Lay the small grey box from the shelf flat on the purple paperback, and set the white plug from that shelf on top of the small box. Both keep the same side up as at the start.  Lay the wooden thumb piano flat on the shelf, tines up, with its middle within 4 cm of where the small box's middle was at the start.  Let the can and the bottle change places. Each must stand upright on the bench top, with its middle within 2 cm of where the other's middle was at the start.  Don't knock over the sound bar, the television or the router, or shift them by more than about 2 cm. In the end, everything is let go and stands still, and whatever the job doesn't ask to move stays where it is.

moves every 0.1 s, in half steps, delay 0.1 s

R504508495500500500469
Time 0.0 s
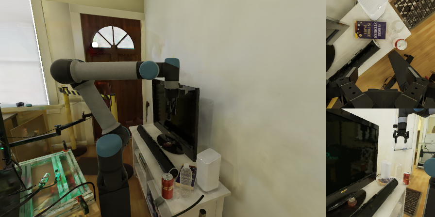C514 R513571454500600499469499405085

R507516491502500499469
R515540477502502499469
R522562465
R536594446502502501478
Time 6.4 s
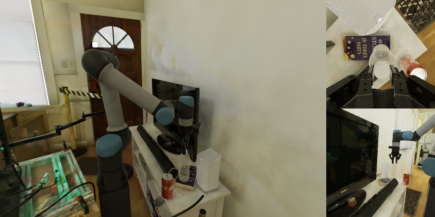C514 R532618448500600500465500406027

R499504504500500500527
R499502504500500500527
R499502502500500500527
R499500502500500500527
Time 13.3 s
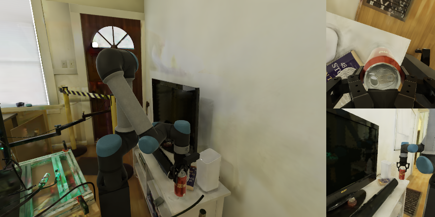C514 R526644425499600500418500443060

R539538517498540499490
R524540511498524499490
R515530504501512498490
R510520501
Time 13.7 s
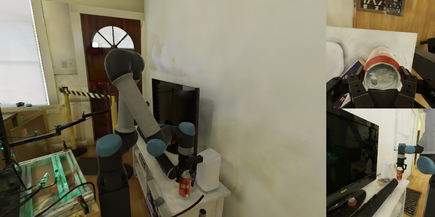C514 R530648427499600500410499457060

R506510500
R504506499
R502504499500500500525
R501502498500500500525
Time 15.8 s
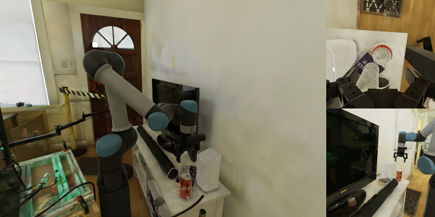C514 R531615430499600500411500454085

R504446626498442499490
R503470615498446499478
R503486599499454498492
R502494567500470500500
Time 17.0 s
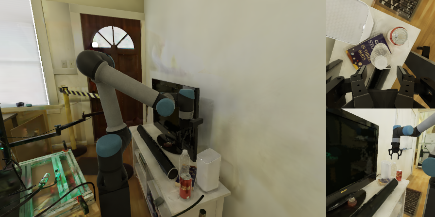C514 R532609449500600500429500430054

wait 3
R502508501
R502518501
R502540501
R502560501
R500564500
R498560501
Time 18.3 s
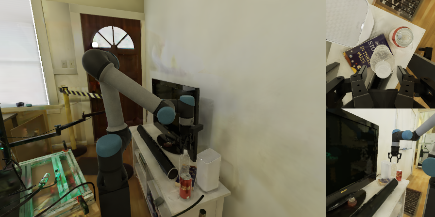C514 R533618449500600500429500430054

R496506501
R496506501
R496504499
R498502499
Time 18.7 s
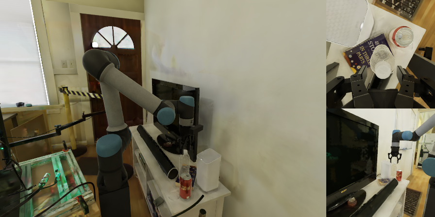C514 R532618449500600500429500430054

hold
hold
hold
R500500500500500500460
R500500500500500500460
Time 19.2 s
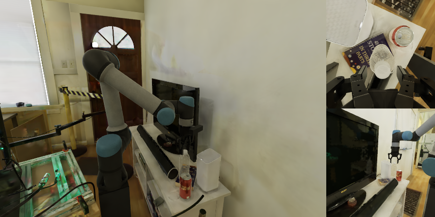C514 R532619449500600500429500430054

R500500500500500500460
hold
R500498500500500500460
R500498500500500500469
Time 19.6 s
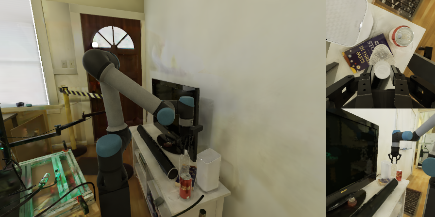C514 R532619449500600500429500430029

R500490500500500500473
R498480499500500500473
R485466496500500500474
R471454492
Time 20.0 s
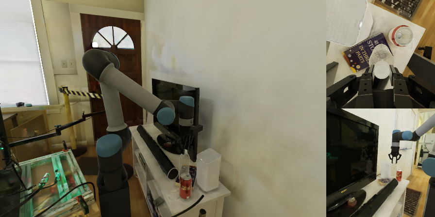C514 R532618449499600500429499430026

R440460479
R410468466
R393482436
R383490413
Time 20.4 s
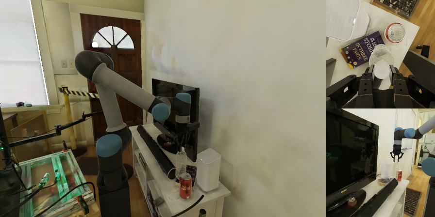C514 R524613446499600500429499430026

R398498396
R417502389
R441524406
R461544426
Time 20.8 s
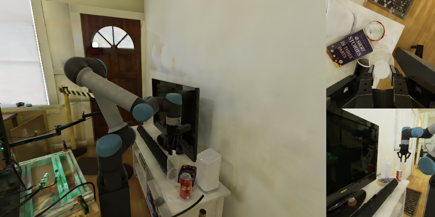C514 R512613434499600500429500430026

R476566452
R487580471
R494572484
R496560491
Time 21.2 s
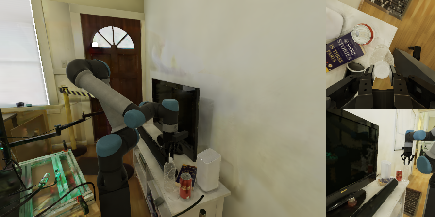C514 R510621428499600500429500430026

R499540496
R499524498
R501512498
R501506498
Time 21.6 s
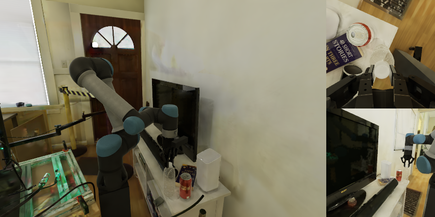C514 R509625428499600500429500430026

R501504498500500500528
R501502498500500500528
R501502498500500500528
R500500500500500500528
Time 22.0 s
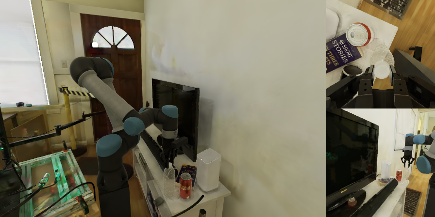C514 R509626428499600500429500430028

R500500500500500500526
R500500500500500500511
hold
hold
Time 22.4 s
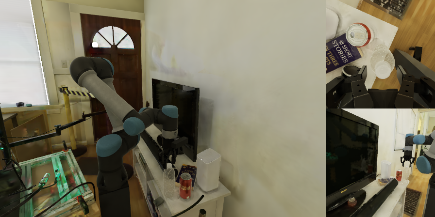C514 R509626428499600500429500430054

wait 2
R502488501
R504474499
R512440501504502495500
R522408504505504491500
R534358514511510484500
R543318523515514477500
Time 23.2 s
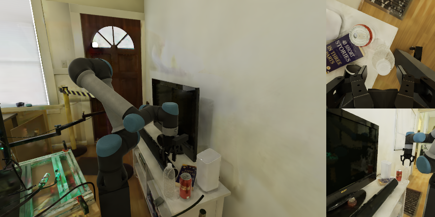C514 R511619428501600501428502430054

R543282537519520470500
R542256549524522465500
R536242558528524460500
R529234566530524459500
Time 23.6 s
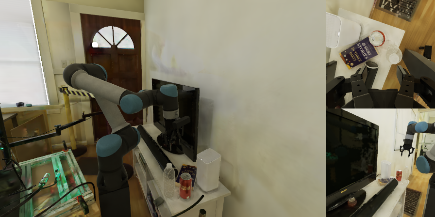C514 R516597431512599508424514436054

R522230571531524457531
R514228575532524455531
R505226578532522455531
R495226582532522453531
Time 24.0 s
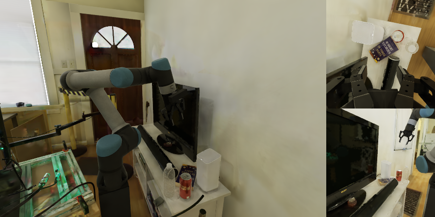C514 R520561440533592519423538449062

R486228585532518453522
R479230588532518453508
R472232592532514453500
R465234594532512453500
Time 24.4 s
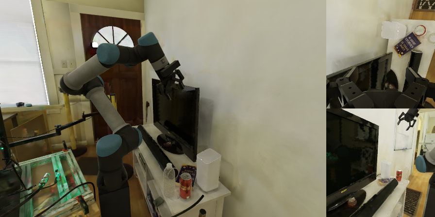C514 R519529450552581528429559461085

R458236598530510452500
R453238601530508452500
R447240606528506454500
R444242609528504454500
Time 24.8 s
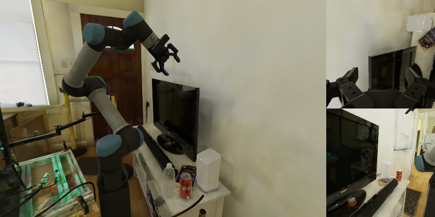C514 R514498461567565535441576473085

R439244612526502453500
R434246614526498453500
R431250620524496453500
R428254623522494452500
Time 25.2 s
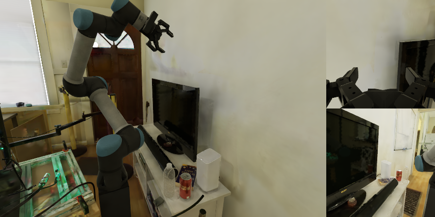C514 R509471473577549540454587481085

R424258628519490454500
R423262632518488453500
R419266637515484454500
R418270643513480454500
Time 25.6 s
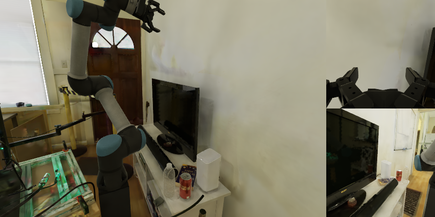C514 R499438489584527547476596488085

R414278650511476455500
R412284656506472456500
R409296667500468456500
R406306677496462457500
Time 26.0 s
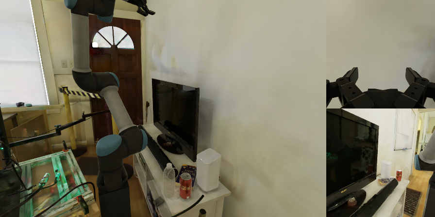C514 R489410507583509556496599490085

R408334686486456461500
R408360692477450464500
R418414680466448474500
R428462665457450484500
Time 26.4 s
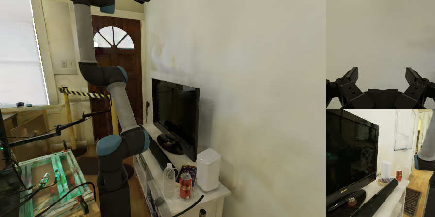C514 R478389530572499570516598486085

R445518634452454493500
R460556605450460500500
R473604573445466509500
R482634549444472515500
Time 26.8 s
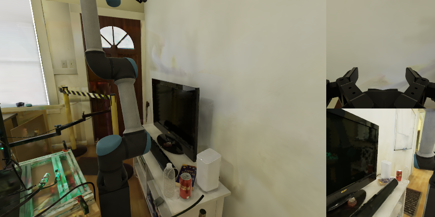C514 R471390546557511581523593471085

R490674522440478520500
R495704503435482525500
R497736480434490529500
R498758462431496532500
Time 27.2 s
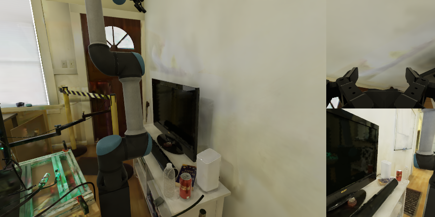C514 R470410549548536580520584450085

R498772448432502533500
R497778439434506533500
R494780434437512532500
R492780431439516531500
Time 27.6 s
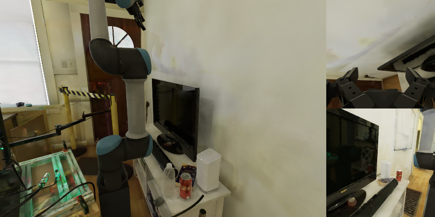C514 R469442543541563566509569428085

R488778432442520527500
R486778434443522525500
R483776437446524522500
R480778440449524519500
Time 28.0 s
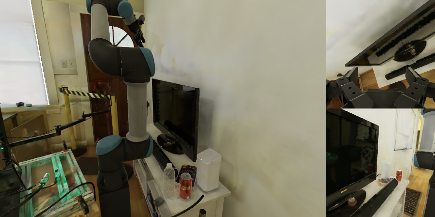C514 R468476536538581545496550414085

R478778446450526515500
R475778449453526512500
R474776453454526508500
R473776457457526504500
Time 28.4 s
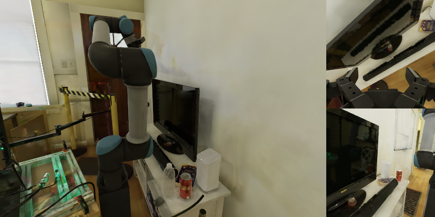C514 R465509529536590524484531406085

R472776459461524499500
R471776463463522498500
R471776463466520495500
R471776463467520491500
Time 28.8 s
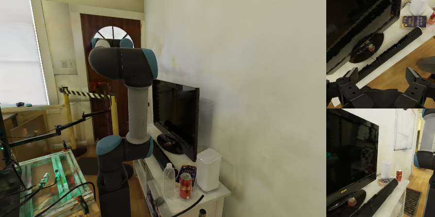C514 R462542525537593505474515405085

R474776461470516487500
R475776457471516484500
R480768455474512482500
R483762449478510481500
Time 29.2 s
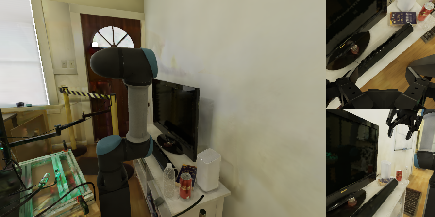C514 R459574521542590491468505405085

R487730451482506482500
R493704452486504484500
R495656459489502487500
R497618468493502488500
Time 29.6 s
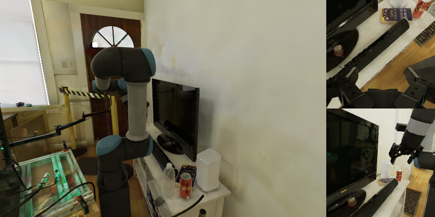C514 R458601515548586483465501406085

R498576479494500492500
R498546487497500495500
R498526491
R499514496
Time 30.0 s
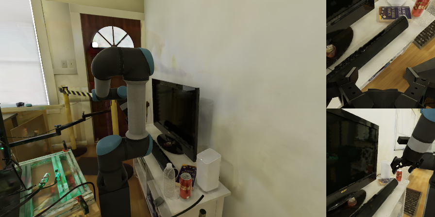C514 R458609513551584481465500406085

R499508498
R499506498
R498504499
hold
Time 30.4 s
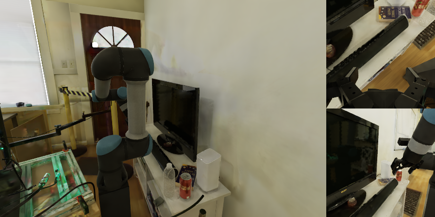C514 R458610513551584481465500406085

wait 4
R499510498
R499522496499500498500
R495554488
R493584481497498495500
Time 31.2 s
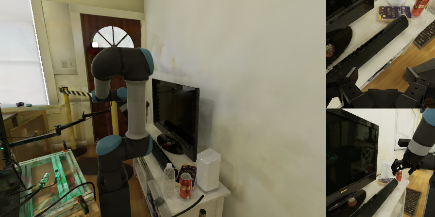C514 R458612512551584481465500406085

R489628472496498491500
R486664463497496489500
R483692456496496486500
R483712451496496486500
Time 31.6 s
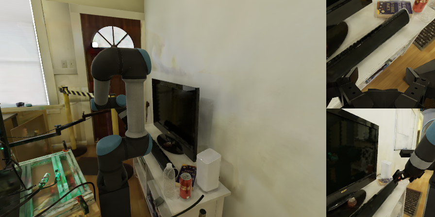C514 R456628509555582480466500406085

R484722448496496486500
R486728446494496486500
R494732448494498484500
R500732450494498484500
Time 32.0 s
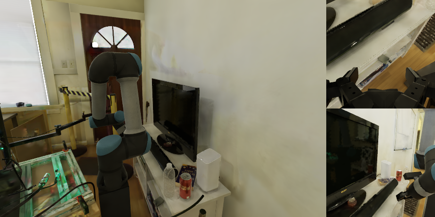C514 R454656503560578480468500405085

R509734453494502484500
R517734455494502484500
R532734461494506484500
R542734468494510484500
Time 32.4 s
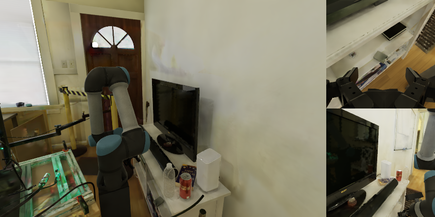C514 R455684498565573477467500405085

R561732476494514484500
R578730481496518486500
R598720486497524489500
R610710492498528493500
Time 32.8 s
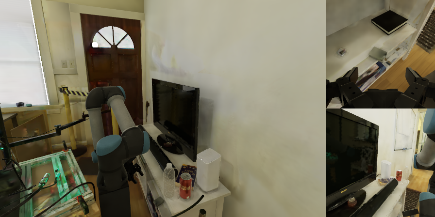C514 R462711496568568472462500408085

R611680496499530496500
R609656498498530499500
R589616500500524500500
R570586501499518502500
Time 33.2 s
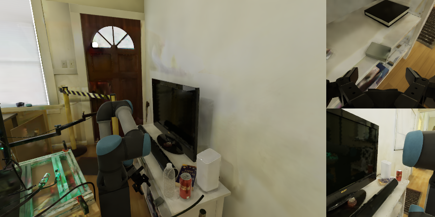C514 R475732495565567463451500413085

R548554501500512500500
R529532502500508500500
R516516501
R508508500
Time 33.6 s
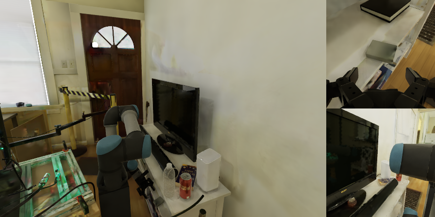C514 R480738495563567460447500415085

R504504501
hold
hold
hold
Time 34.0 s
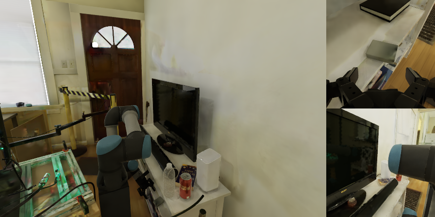C514 R480739496563567460446500416085

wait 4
R508504494
R518506488
R541516474
R561524461
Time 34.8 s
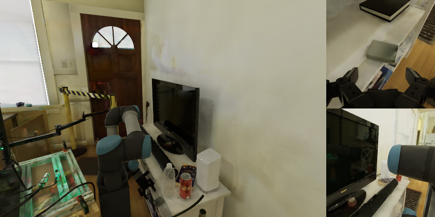C514 R482740495563567460446500416085

R573526454
R579526450
R569522453
R560518459
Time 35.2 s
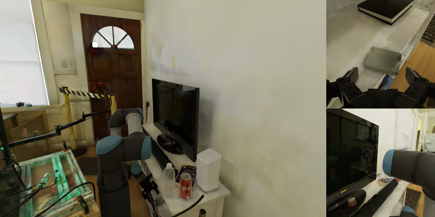C514 R490743490563567460446500416085

R542512470
R526506480
R515502490
R508500494
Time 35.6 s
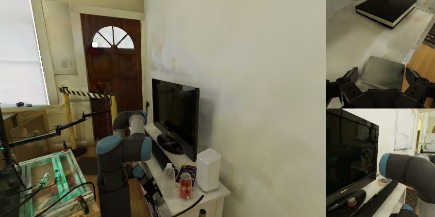C514 R495744487563567460446500416085

R503500497
hold
hold
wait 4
R500500500500500500460
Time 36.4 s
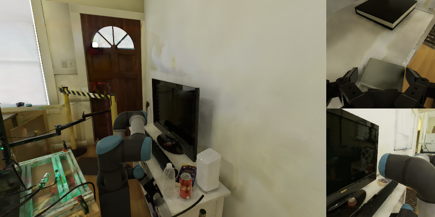C514 R495744486563567460446500416085

R500500500502500501460
R500500500502500501460
hold
R500498500500500500460
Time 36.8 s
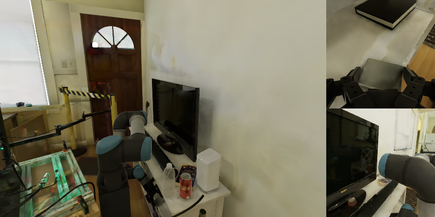C514 R495744486563567460446500416069

R498494501500500500460
R498494501500500500460
R497494503500500500460
R497496503
